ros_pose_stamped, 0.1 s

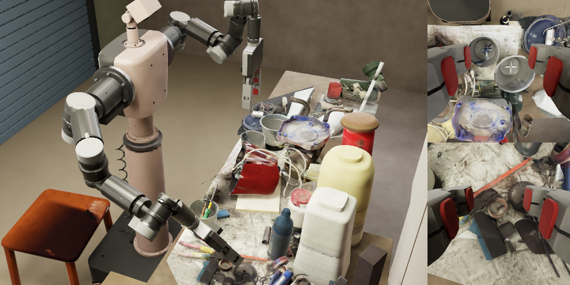R 524 -420 66, 27 46 -84, 87 -50 0, 88. L 390 278 254, -1 6 -100, 6 100 6, 100. Camera 883 -1532 1310, -29 77 -56, 94 35 0
right_pose: {position: {x: 0.5244, y: -0.4197, z: 0.0657}, orientation: {x: -0.831, y: -0.480, z: -0.243, w: 0.138}}
right_gripper: {position: 0.0878}
left_pose: {position: {x: 0.3897, y: 0.2776, z: 0.2537}, orientation: {x: -0.030, y: -0.999, z: -0.029, w: 0.003}}
left_gripper: {position: 0.1005}

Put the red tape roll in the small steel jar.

right_pose: {position: {x: 0.5231, y: -0.4198, z: 0.0527}, orientation: {x: -0.832, y: -0.480, z: -0.243, w: 0.138}}
right_gripper: {position: 0.0715}
left_pose: {position: {x: 0.3898, y: 0.2775, z: 0.2536}, orientation: {x: -0.030, y: -0.999, z: -0.029, w: 0.004}}
left_gripper: {position: 0.1002}
